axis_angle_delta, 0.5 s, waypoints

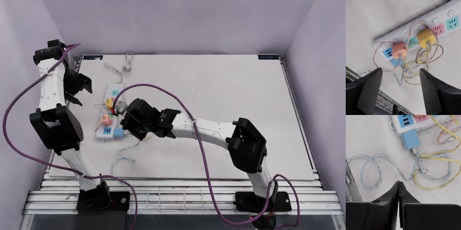R 233 196 151, 27 70 -66, 93 -36 0, 0. L 370 397 198, 16 10 -98, 87 -48 9, 61. Camera -179 11 962, 52 3 -86, 1 -100 -3

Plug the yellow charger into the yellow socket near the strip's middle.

right position: 0.4 0.0 3.7; rotation: 0.91 -0.40 -0.06 5.7
left position: -1.3 0.9 1.0; rotation: 0.91 0.16 -0.38 8.3; gripper: 6.3
